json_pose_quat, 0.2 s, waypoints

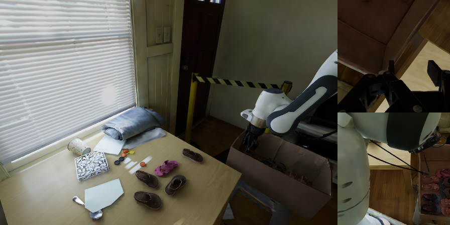R 522 -17 144, 7 0 -100, -76 65 -5, 53. Camera 176 702 754, 73 -45 -52, -51 -86 3
{"arm": {"position": [0.522, -0.017, 0.144], "rotation": [0.032, -0.418, 0.908, -0.015], "gripper": 0.053}}

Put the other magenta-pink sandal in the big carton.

{"arm": {"position": [0.549, 0.014, 0.147], "rotation": [0.052, -0.373, 0.926, -0.019]}}
